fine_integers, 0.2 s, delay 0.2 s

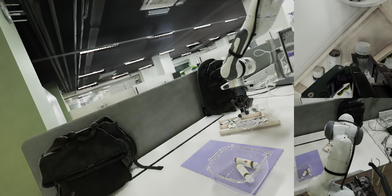R 591 -264 58, 0 9 -100, -99 17 1, 22. Camera 63 607 411, 88 -46 -6, -45 -81 -37
59088,-26404,5795,-19885,23581,1022,2214

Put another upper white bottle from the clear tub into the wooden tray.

59809,-26853,5548,-19822,23659,795,22
